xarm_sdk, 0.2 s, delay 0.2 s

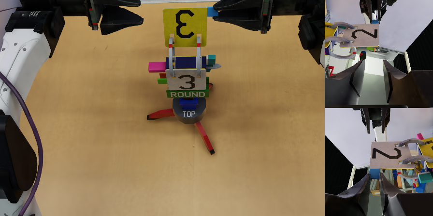R 433 -25 343, 0 100 2, -34 2 -94, 17. L 436 123 344, 1 -100 -2, 32 -1 95, 33. Camera 2 -2 854, 43 12 -90, 6 -99 -10
right.set_servo_cartesian([432.9, -25.4, 343.2, -88.6, 19.9, 0.7])
right.set_gripper_position(173)
left.set_servo_cartesian([436.3, 122.8, 344.3, 91.0, 18.9, 0.7])
left.set_gripper_position(329)

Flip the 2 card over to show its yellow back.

right.set_servo_cartesian([434.2, -24.7, 340.5, -88.8, 19.8, 0.6])
right.set_gripper_position(34)
left.set_servo_cartesian([436.3, 122.8, 344.2, 91.0, 19.0, 0.7])
left.set_gripper_position(339)
